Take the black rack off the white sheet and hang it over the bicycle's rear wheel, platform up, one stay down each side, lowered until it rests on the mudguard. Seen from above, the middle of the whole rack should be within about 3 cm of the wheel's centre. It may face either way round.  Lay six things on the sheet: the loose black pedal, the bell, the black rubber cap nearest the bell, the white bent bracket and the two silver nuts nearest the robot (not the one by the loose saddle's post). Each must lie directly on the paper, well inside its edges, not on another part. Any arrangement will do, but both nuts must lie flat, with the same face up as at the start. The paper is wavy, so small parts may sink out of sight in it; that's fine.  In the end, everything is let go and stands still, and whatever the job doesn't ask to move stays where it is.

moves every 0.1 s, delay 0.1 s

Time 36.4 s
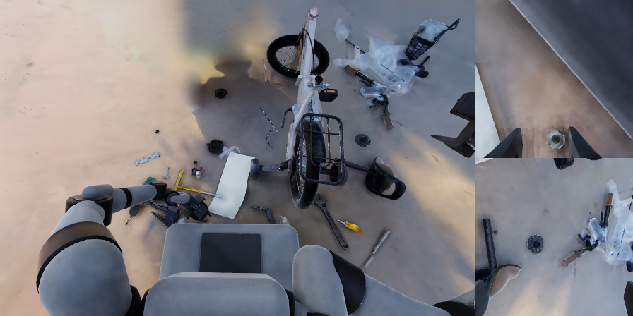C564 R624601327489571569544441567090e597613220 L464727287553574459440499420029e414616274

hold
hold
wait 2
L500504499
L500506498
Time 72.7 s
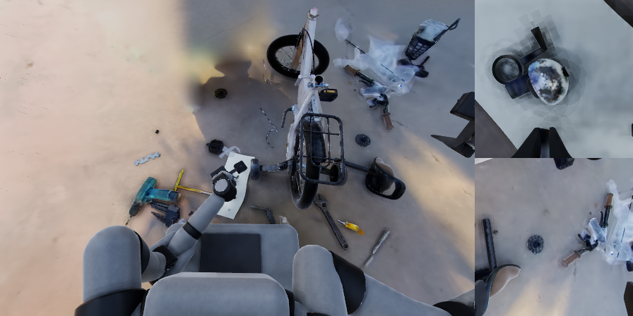C564 R624601327489571569544441567090e597613220 L489720326514597519552509415006e443659245

L511508496500506501495
L507512497
L509513497
L509510497
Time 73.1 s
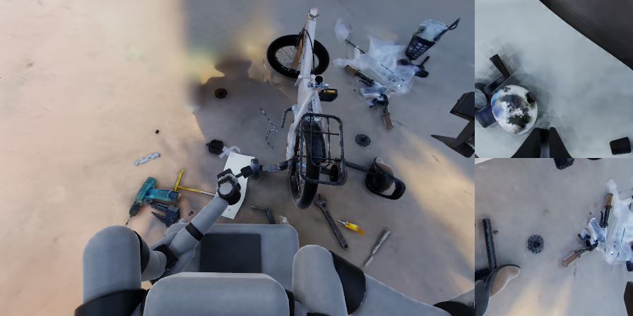C564 R624601327489571569544441567090e597613220 L492724324513597518547510412006e444659246

L507508498
L505507498
L505506498
L504505498
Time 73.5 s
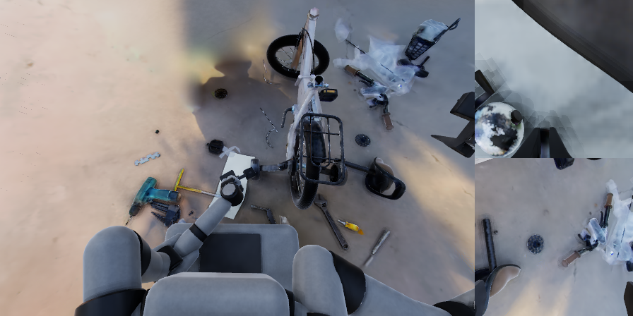C564 R624601327489571569544441567090e597613220 L494727324513597518547510412006e447659245

L504505498
L504505498
L504506498
L503504498499501500514
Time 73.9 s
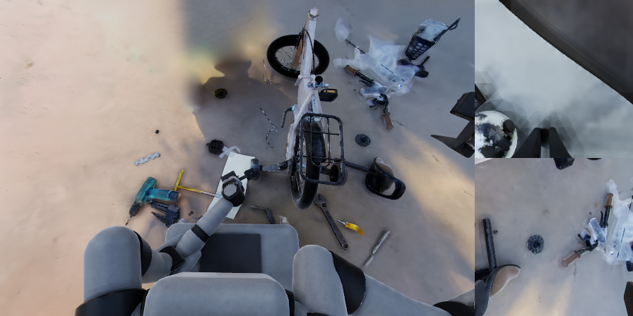C564 R624601327489571569544441567090e597613220 L495728324513597519547510412006e448660245

L502502498499501500511
L501501499500501499509
L501501499
hold
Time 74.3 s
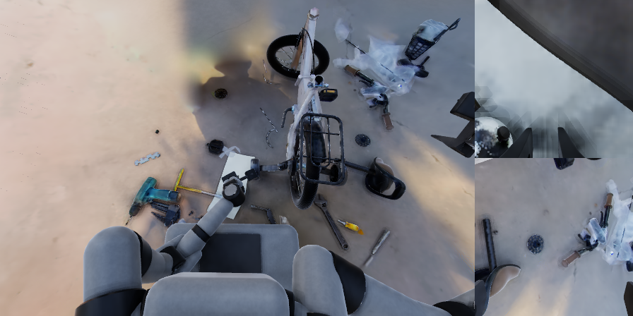C564 R624601327489571569544441567090e597613220 L496728323514597518546510412016e449660245

L501501498
L501501498
hold
hold
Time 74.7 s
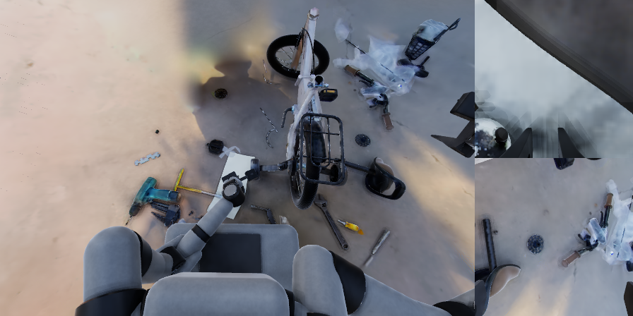C564 R624601327489571569544441567090e597613220 L496729323514597518546510412016e449660245

hold
L500491500
L500482500
L495470509500499500540
L490462520501499500540
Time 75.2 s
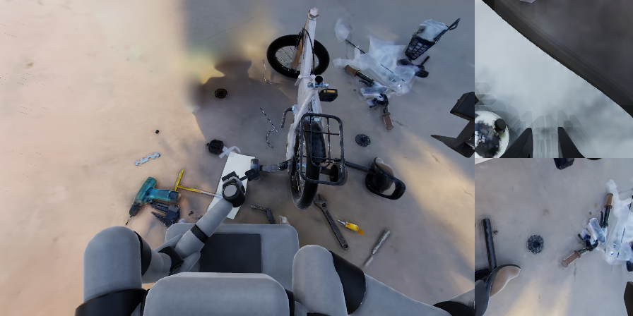C564 R624601327489571569544441567090e597613220 L496724322515597516547507412029e447659246

L484471532505496498540
L483485537507494496540
L481498534506493495530
L491501519503496496514
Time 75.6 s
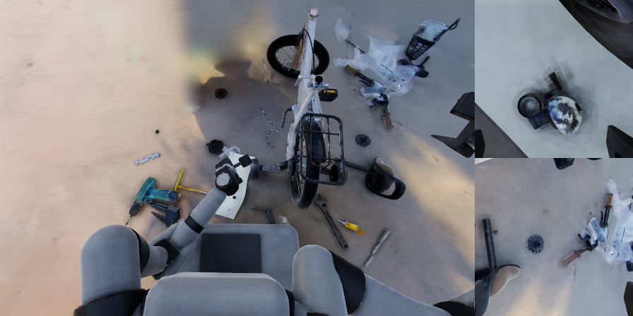C564 R624601327489571569544441567090e597613220 L489715336518595525553512416087e445658249

L493500520503496495500
L490501527503495495500
L482501534504493495500
L490500524503496496500
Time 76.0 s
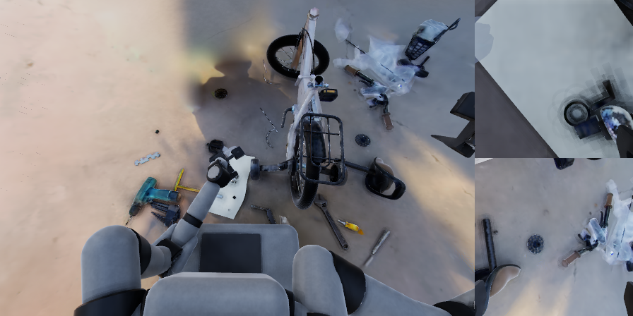C564 R624601327489571569544441567090e597613220 L484716345522593530559511420089e448658251

L492497527504497496500
L488498532505496496500
L482498537506494495500
L490496527504496496500
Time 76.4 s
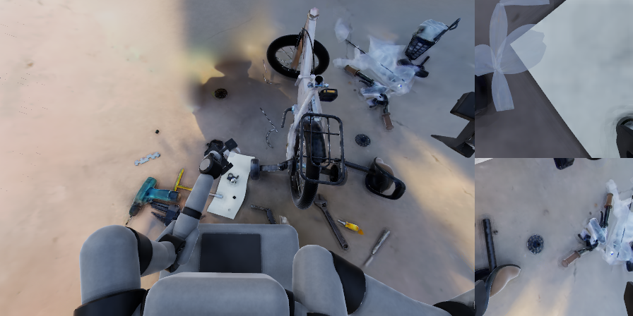C564 R624601327489571569544441567089e597613220 L478717357526589537564512425089e450657255

L492497527504495495500e502493516
L490498531505494494500e503491519
L483499534506493495500
L488497527505495496500
